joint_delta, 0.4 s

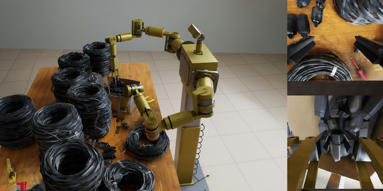R joints 5 50 -4 -50 112 84 48, 532 -302 183, -2 37 -93, -41 -85 -34, 29. L joints 10 65 -18 -85 -70 88 -69, 536 208 135, 22 -20 -95, -9 -98 19, 89. Camera 492 1559 1326, -9 -82 -56, -99 11 0

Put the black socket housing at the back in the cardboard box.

R500500500500500500500472 L531420594437586490461502
